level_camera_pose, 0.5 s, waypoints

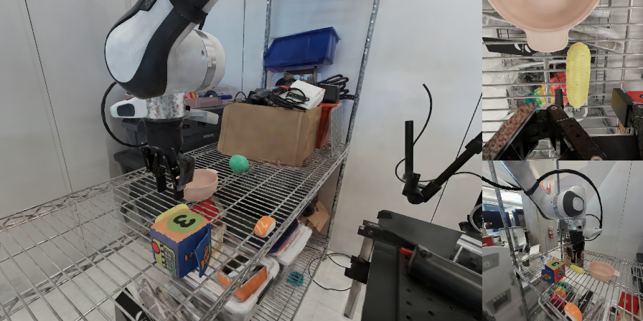R -148 266 471, 1 100 0, 82 -1 -57, 54. Camera 345, 1 37 93, 100 -4 0
R463566368501600500582499443054

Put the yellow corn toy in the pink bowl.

R462582369500600500582500443054
